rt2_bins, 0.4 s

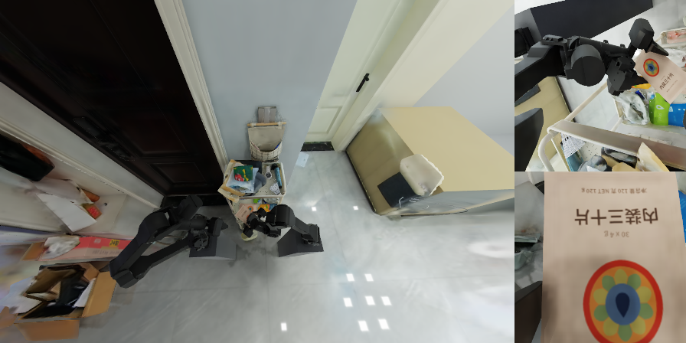R 140 45 128, 51 59 -63, 78 -63 5, 82. L 36 158 453, 8 -61 -79, 29 77 -57, 86. Camera -107 -1 1094, 53 -2 -85, -4 -100 0

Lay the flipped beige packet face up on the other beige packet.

0 181 137 106 146 148 75 25 128 128 128 128 128 128 0
